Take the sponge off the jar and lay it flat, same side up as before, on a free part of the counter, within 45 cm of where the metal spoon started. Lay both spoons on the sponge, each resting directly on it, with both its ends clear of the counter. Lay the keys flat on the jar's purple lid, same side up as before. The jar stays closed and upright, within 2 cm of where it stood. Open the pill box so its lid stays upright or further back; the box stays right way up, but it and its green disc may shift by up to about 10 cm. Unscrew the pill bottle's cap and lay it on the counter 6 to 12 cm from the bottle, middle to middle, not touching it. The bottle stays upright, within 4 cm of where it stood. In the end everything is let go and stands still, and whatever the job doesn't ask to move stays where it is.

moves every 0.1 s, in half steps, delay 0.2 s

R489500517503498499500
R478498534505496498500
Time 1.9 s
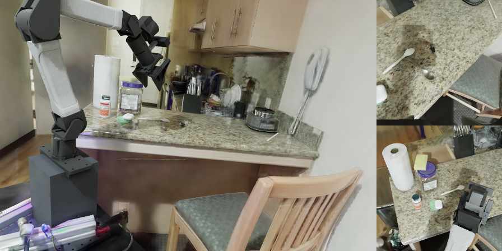C517 R469536477544570557580499440074

R459498563510492495500
R449500583515490495500
R438504605517490494500
R436512617517490494500
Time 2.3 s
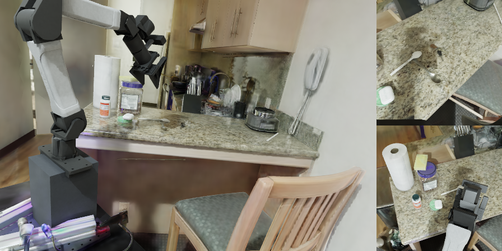C517 R463534485542565563584499446074

R433518624517492494500
R434518627520494493500
R434510627523494492500
R435504629524494492500
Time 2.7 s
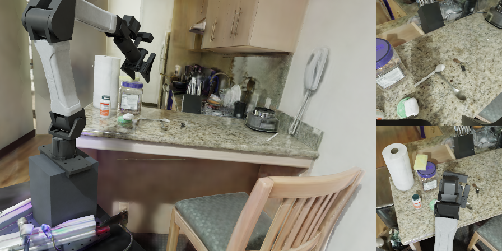C517 R449534504537558573589500455074

R435498631525492490500
R435488636527492491500
R432482637530490490500
R430482638530490490500
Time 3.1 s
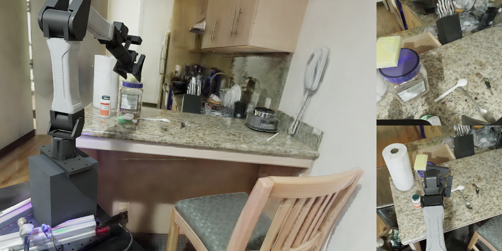C517 R437536523532549581593500463074

R434488627527490491500
R440492618523490492500
R449496598519492490500
R456498586516494491500
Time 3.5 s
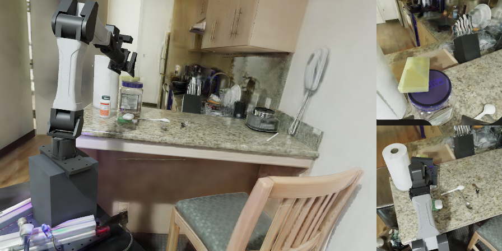C517 R424534544527536589595502470074

R467500564514494492500
R474506550509496493500
R488510532505498493500
R495514519
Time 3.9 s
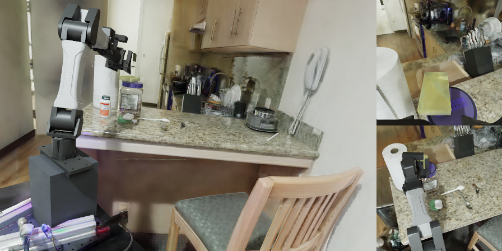C517 R418533555524528593597502474074

R496516511
R497520507
R497522507
R495522507
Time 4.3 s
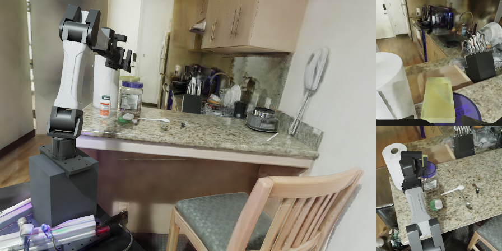C517 R418531556524525594597501475074

R496522505
R497516503
R499506502
hold
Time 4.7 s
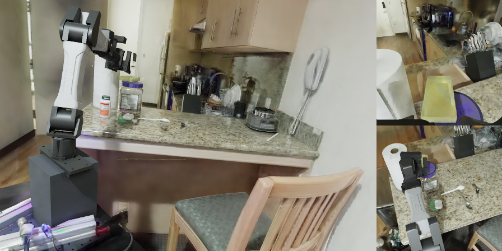C517 R417534557525527593597500475074

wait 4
R502498511500500494500
R507496522501502487500
R507494531502502484500
R509496533502502479500
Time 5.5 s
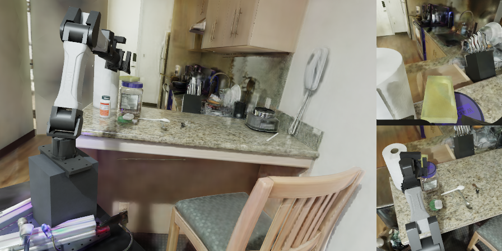C517 R418533559525525593597497474074

R507498533502502477500
R507494533502502477500
R503506520502500484500
R500516511502500490500
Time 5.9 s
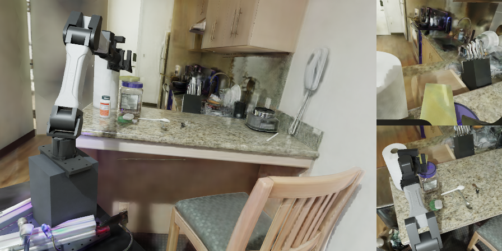C517 R419533565529522593596488473074

R501524503
R500534500
R499544497
R500552496492500499500
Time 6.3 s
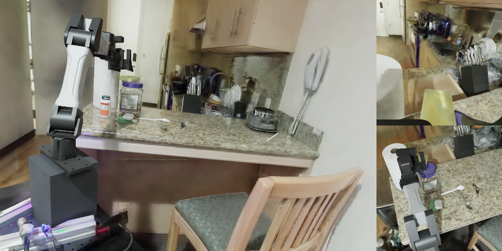C517 R419532567529517594595485473074

R503548493492500499500
R507542492494500500500
R511536489
R514530491
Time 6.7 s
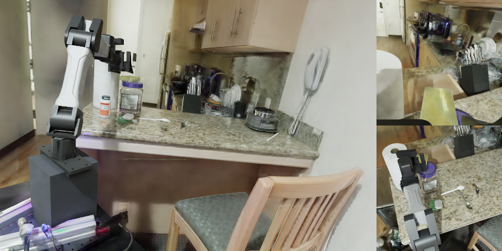C517 R419535567530518594595485473074

R512526492
R507522492
R507528492
R507536492
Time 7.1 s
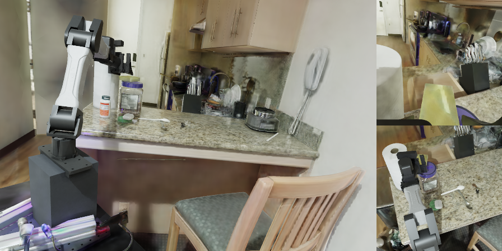C517 R419537566530518594595485473074

R507538492
R507538492
R504534495498498506500
R500534496498498512500
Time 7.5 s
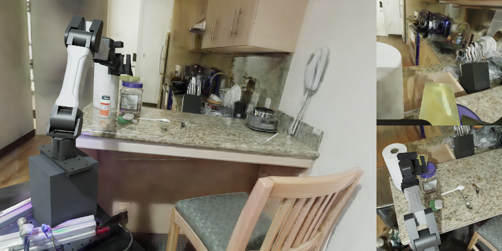C517 R419538566530518594595485473074

R501532496500498517500
R504532495500500522500
R507532494500500522500
R507532492500500522500
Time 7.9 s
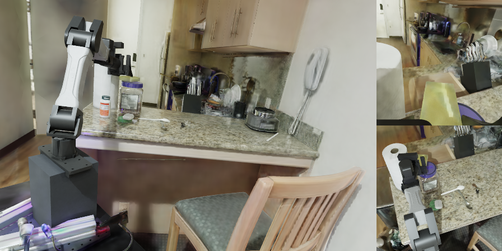C517 R419539566529518594596490473074

R507528492500498517500
R505526493499498513500
R503520493498498510500
R503516493497498507500
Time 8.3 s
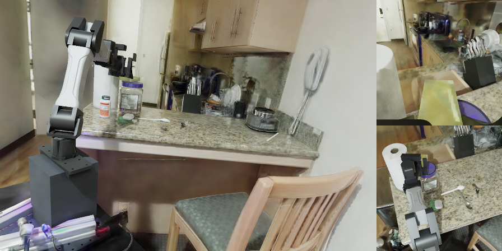C517 R420541566528519594596496472074

R503518493498498506500
R503518493
R503514493
R502504494
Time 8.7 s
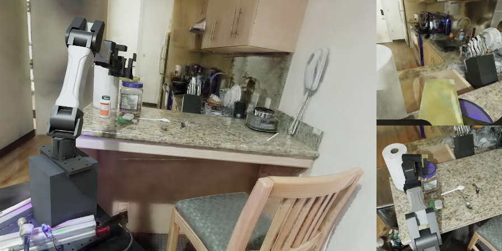C517 R420542566527519594596498473074

R501494498
R501492498
R501492498
R501492498
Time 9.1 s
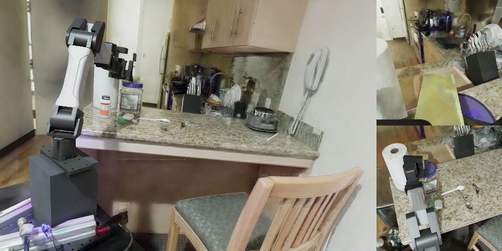C517 R420544566527521594596499473074

R501492498
R501492498
R501494498
R501494498
R501494498
R501494498
R501494498
R501494498
R501496498
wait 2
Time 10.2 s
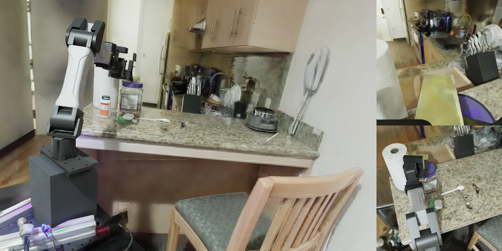C517 R420543565527520594596500473074

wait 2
R500502500498500499477
R499500502498500499477
R499500502498500499489
hold
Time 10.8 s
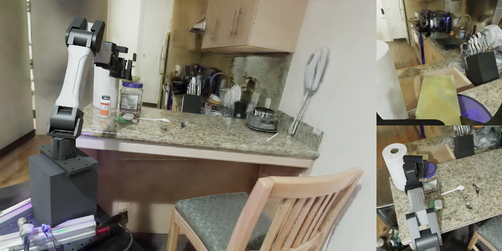C517 R420543565527520594596500473056

hold
hold
R499500502500500500506
hold
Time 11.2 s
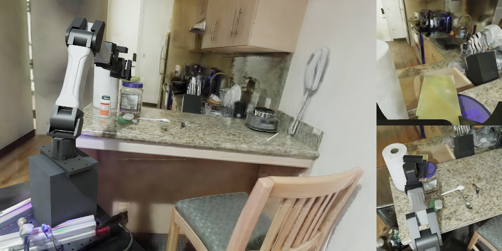C517 R420543565527520594596499473056

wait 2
R499478502
R499458502504500500500
R516432493507502498500
R532414482507504498500
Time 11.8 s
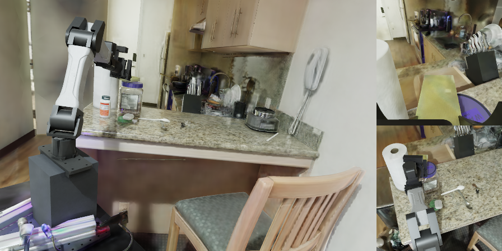C517 R420542565527521594596499473056

R575430456504508500500
R609450439504514500500
R627484427500516500500
R623522425494514500500
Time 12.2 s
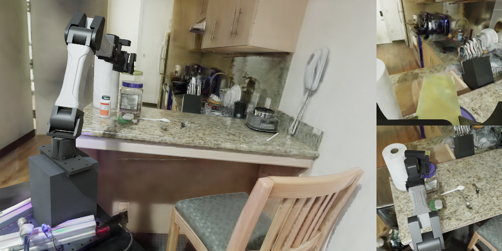C517 R429530561530517594595501469056

R615546430492512499500
R609554433494508500500
R609552433498506499500
R614544432503506497500
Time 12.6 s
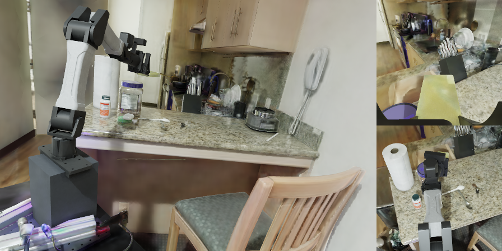C517 R451534548541522589591500458056

R611542435508506497500
R606544440510504495500
R601548442510502495500
R603550443508502495500
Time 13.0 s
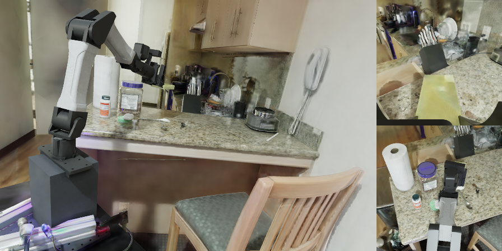C517 R473544536547525584587500451056

R605554444508502495500
R606564447507502494500
R604584446503500497500
R602598445499500497500
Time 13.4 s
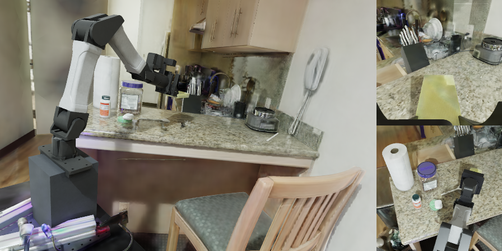C517 R493549525553520582584501445056

R601598442498500499500
R601592442501500498500
R596588445501500496500
R596584451502500494500
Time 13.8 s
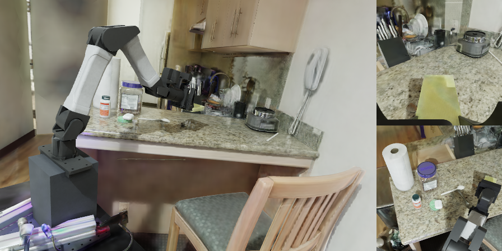C517 R512563513557523579581502441056

R566570474505498493500
R539558494505496491500
R512546507505494491500
R500540517505492491500
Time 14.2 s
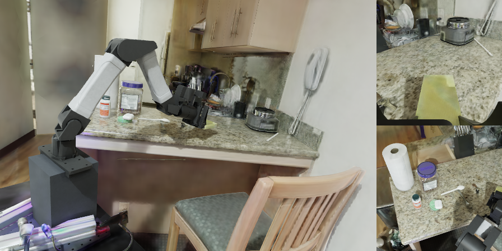C517 R526577503560525576578503437056

R499534515505494491500
R498530512503496493500
R498530510503496493500
R497530507502496494500
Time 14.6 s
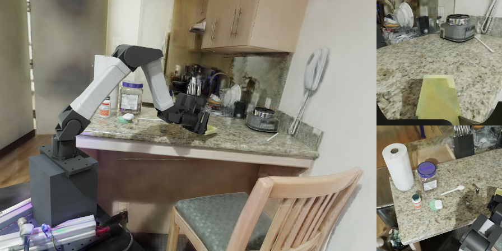C517 R526582504559523577579503439056

R497528507501496496500
R495522507
R495516507
R498514506
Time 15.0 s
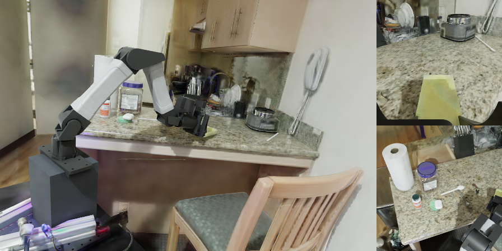C517 R526584505559522578579502439056

R498516506
R496516505
R496516505
R495512502
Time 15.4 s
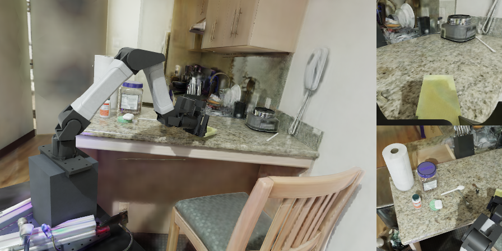C517 R527584505559521578580502440056

R495506502
R497502503
R497502503
R496504500
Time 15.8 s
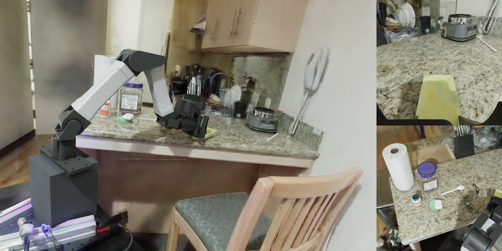C517 R527585505559520578580501440056

R496506499
R499506497
R499506497
R499506497
R499504497
R499504497
R499504497
R499504497
R499504497
R499504497
R499504497
R499504497
R499504497
R499504497500500500517
R499504497500500500517
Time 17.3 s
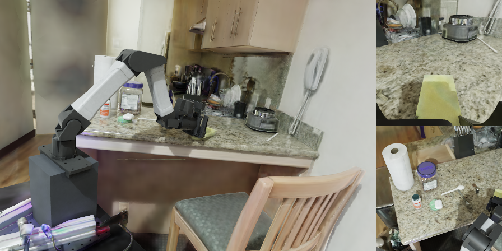C517 R526585506558520579580501440056

R501502498500500500511
hold
hold
hold
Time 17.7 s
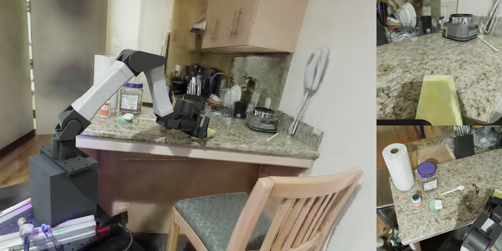C517 R526585506558521579580501440074

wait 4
R501496503
R497482497
R495468492
R489444485
R484416481
R472390485496492499500
R464382488490484498500
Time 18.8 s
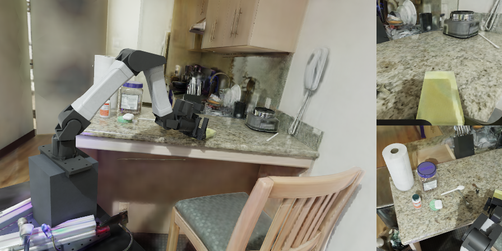C517 R523585504557523579580502441074

R449416500478470502500
R434460505467458509500
R425500512458452514500
R419514516453448516500
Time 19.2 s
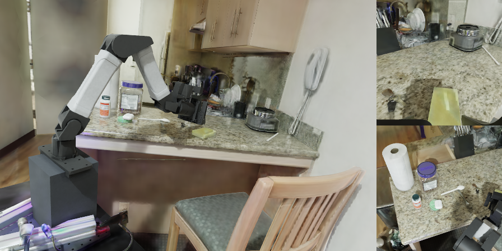C517 R519568504549525584587496450074

R414506516454446514500
R409492521454442513500
R407486520457442511500
R407492514454442513500
